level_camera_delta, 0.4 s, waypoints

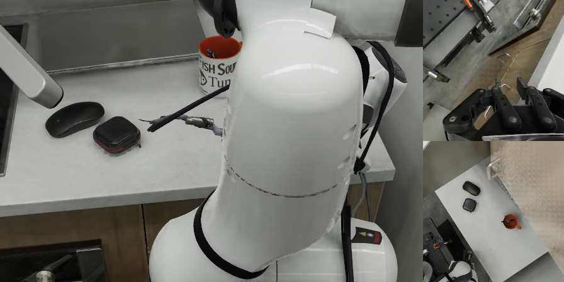R 78 819 734, -49 87 2, -63 -37 68, 30. Camera 990, 0 67 74, 100 0 0

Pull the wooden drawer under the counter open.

R492536482498530515499
